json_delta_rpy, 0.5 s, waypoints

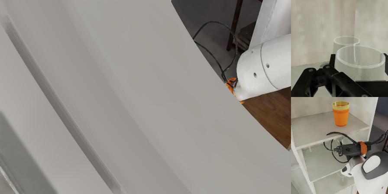R 637 48 111, 88 -48 -6, -48 -88 0, 75. Camera 76 670 931, 39 -50 -77, -78 -62 0

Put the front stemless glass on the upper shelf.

{"arm": {"position": {"x": -119.7, "y": 67.1, "z": 42.5}, "rotation": {"roll": 0.0, "pitch": -0.4, "yaw": 0.4}, "grip": 0.40}}
